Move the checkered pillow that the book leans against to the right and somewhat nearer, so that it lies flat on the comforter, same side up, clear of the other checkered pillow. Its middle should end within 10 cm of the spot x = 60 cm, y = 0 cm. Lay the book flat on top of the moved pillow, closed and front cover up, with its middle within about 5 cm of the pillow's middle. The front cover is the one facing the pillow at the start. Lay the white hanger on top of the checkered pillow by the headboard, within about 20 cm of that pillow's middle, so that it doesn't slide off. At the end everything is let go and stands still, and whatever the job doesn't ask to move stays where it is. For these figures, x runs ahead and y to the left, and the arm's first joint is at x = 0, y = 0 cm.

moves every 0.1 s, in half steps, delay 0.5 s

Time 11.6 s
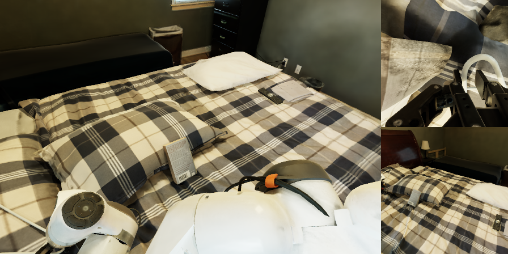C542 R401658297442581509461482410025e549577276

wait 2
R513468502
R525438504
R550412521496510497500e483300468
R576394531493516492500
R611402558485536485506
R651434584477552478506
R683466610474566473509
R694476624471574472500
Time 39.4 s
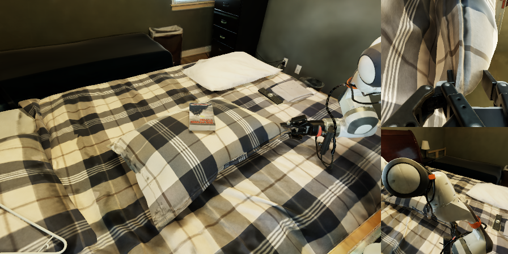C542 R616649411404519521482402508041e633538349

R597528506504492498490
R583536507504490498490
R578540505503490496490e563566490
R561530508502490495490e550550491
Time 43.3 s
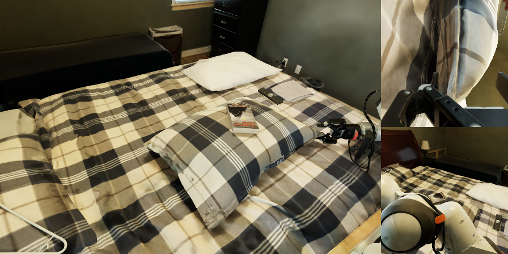C542 R653654410404519521481402504074e657552347

R600454479
R581420481
R546436488496492500500
R520458496496492497500
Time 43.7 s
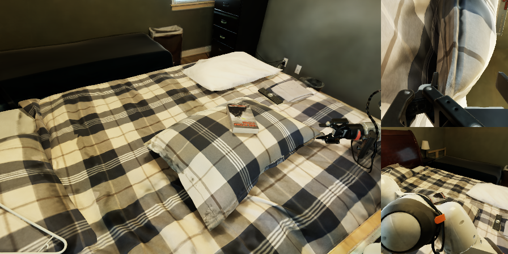C542 R658653409405520523481402504074e659552346

R504484498496492497500e511488492
R497502495496494500500e511498494
R495510496496496500500
R496510497
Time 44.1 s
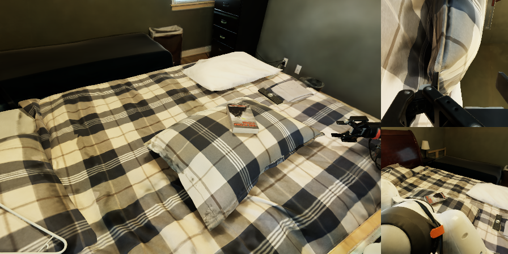C542 R672644406405518525482402503074e664551344

R502508499
R505506502
R509504504
R507500505
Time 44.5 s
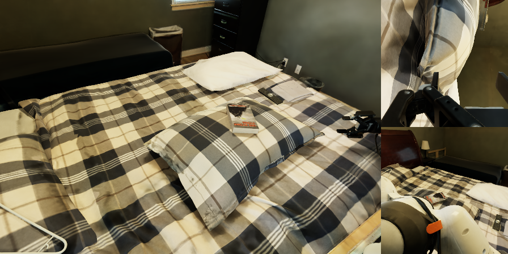C542 R672641406405519523481402504074e665548343

R505500504
hold
hold
hold
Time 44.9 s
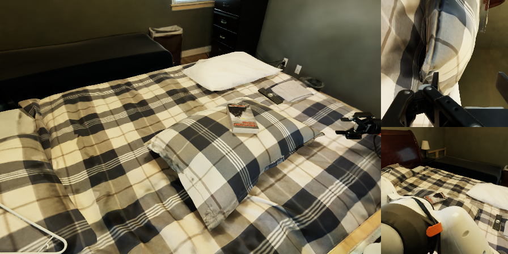C542 R672642406404519522482402505074e666549343

hold
hold
hold
hold
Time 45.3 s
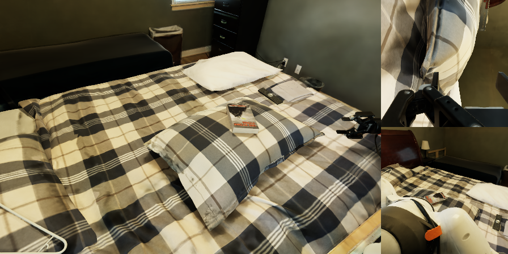C542 R673641406404519522481402504074e666549342

hold
hold
hold
hold
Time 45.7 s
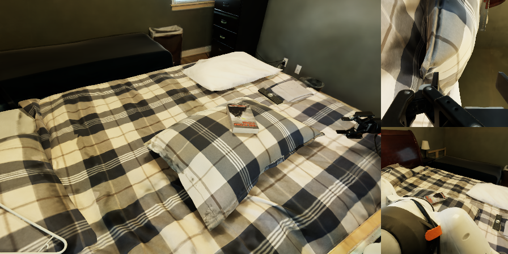C542 R673641406404519522481402504074e666549342

hold
hold
hold
hold
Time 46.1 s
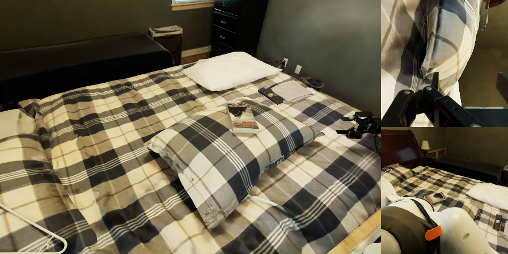C542 R673641406404519522481402504074e666549342

hold
hold
hold
hold
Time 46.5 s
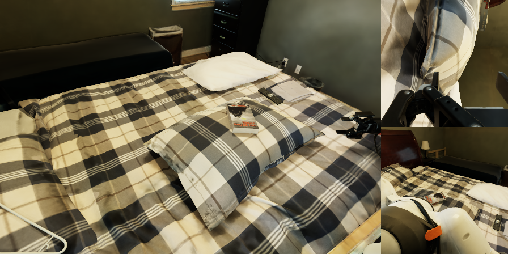C542 R673641406404519522481402504074e666549342

done
